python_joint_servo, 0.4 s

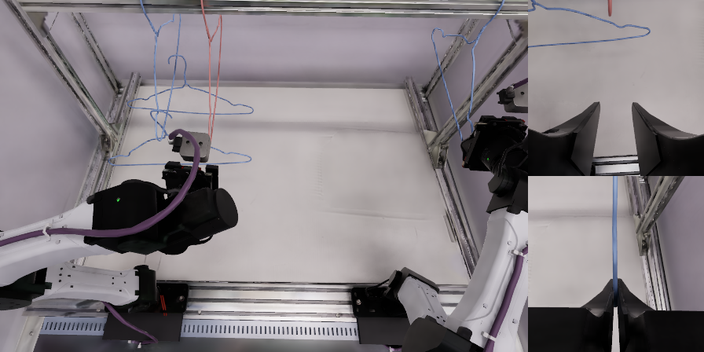R joints -30 54 70 -43 -21 -15, 271 -402 325, 90 -10 -43, -8 -99 6, 4. L joints -78 64 78 -77 -57 -58, 168 141 304, 87 -5 -50, -7 -100 -2, 35. Camera -115 14 853, 49 1 -87, 2 -100 0
right.servo_j([-0.518, 0.944, 1.215, -0.751, -0.364, -0.257])
right.gripper.move(0.004)
left.servo_j([-1.357, 1.119, 1.366, -1.350, -0.987, -1.015])
left.gripper.move(0.035)

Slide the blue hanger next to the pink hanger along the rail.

right.servo_j([-0.503, 0.892, 1.047, -0.525, -0.432, -0.222])
right.gripper.move(0.000)
left.gripper.move(0.036)
